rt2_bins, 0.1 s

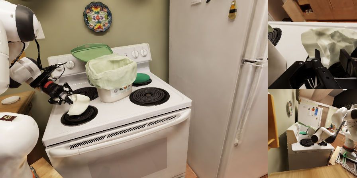R 347 255 85, 20 -91 -37, -90 -2 -43, 38. Camera 17 -455 438, 70 58 -42, 60 -79 -9

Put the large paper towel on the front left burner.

0 128 128 127 128 128 128 28
